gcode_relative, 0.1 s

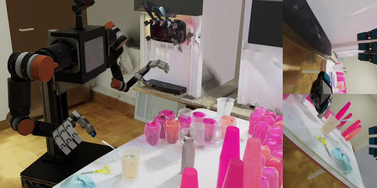R 278 -477 138, 78 0 -62, 1 100 2, 141, tips -102 -34 150, -163 -199 128, -134 -218 125, -105 -237 123. L 337 460 151, 78 10 -62, 52 45 73, 109, tips -103 45 145, -137 174 141, -108 191 140, -76 202 138. Camera 981 -1682 862, -32 88 -34, 94 34 0

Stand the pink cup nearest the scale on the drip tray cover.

T1 G91 G1 X0.0 Y0.0 Z0.0 A0.0 B0.0 C0.0 S140.5
T2 G91 G1 X1.1 Y-3.0 Z2.0 A-2.1 B-0.1 C2.2 S99.5
T2 M100 (thumb) 0.2 1.3 -0.4
T2 M100 (index) 2.4 -3.7 0.7
T2 M100 (middle) 2.2 -3.6 0.7
T2 M100 (ring) 2.1 -3.9 0.4
